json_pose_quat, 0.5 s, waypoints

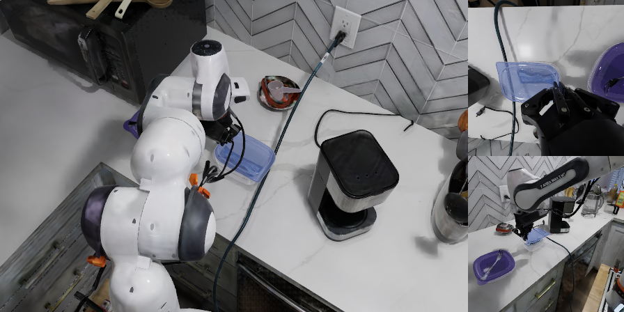R 547 138 93, -1 -9 -100, 11 99 -9, 11. Camera -156 -248 1237, 49 24 -84, 44 -90 0
{"arm": {"position": [0.547, 0.138, 0.093], "rotation": [0.004, -0.057, -0.997, 0.044], "gripper": 0.011}}

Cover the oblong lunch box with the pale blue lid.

{"arm": {"position": [0.545, 0.145, 0.083], "rotation": [0.005, -0.051, -0.998, 0.030], "gripper": 0.000}}
